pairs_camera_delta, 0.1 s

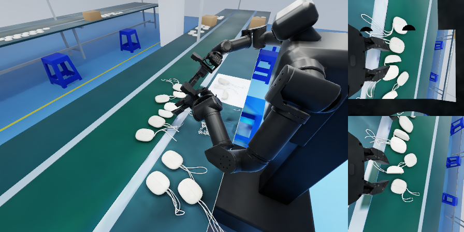R 112 -223 1139, -53 53 66, 25 -65 72, 63. L 6 -43 955, -65 30 70, 34 -71 62, 60. Camera 696, 0 -74 -67

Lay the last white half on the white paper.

R: position x=-9 y=+3 z=-3 rotation rx=+0.0 ry=-0.5 rz=-0.7 grip=+1 | L: position x=+0 y=+0 z=+0 rotation rx=-0.1 ry=+0.0 rz=+0.0 grip=-1
